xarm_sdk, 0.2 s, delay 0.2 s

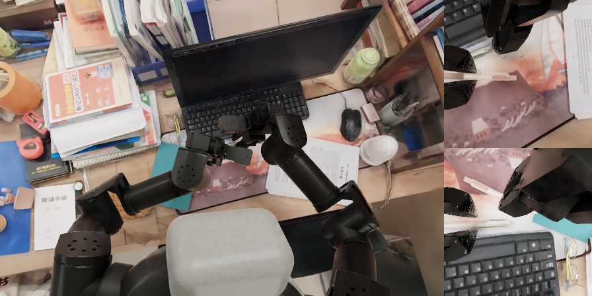R 412 3 45, -12 34 -93, 96 29 -2, 18. L 354 43 44, 7 -18 -98, -99 11 -9, 9. Camera 154 7 1118, 21 3 -98, 16 -99 0
right.set_servo_cartesian([412.1, 2.9, 44.9, -179.0, -21.4, 106.5])
right.set_gripper_position(165)
left.set_servo_cartesian([353.9, 43.2, 44.3, -174.9, -10.0, -97.3])
left.set_gripper_position(84)

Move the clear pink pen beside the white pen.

right.set_servo_cartesian([437.7, -87.6, 54.4, -172.5, -9.8, 88.2])
right.set_gripper_position(483)
left.set_servo_cartesian([377.3, 34.6, 35.5, -175.4, -10.1, -75.2])
left.set_gripper_position(0)
